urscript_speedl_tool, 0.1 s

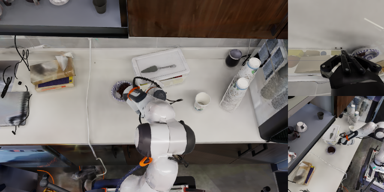R 10 1331 688, -18 86 48, -95 -3 -32, 7. Camera 1384, 0 89 45, 100 0 0

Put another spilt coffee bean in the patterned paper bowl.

speedl(in_tool([-0.029, 0.243, -0.012, 0.22, -0.19, 0.36]), a=5)
rq_move(254)
